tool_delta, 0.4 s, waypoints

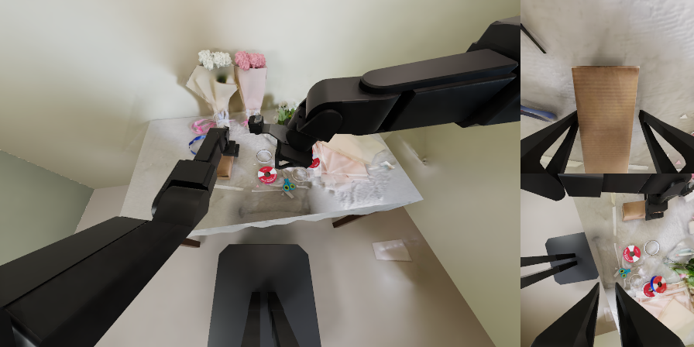R 51 306 212, -30 95 6, 18 0 98, 23. L -163 593 448, 1 99 15, 100 0 -5, 85. Base. Camera 630, 0 86 50, 100 0 0

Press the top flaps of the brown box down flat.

R500500500500500500501 L501507463499497501501 B500500500
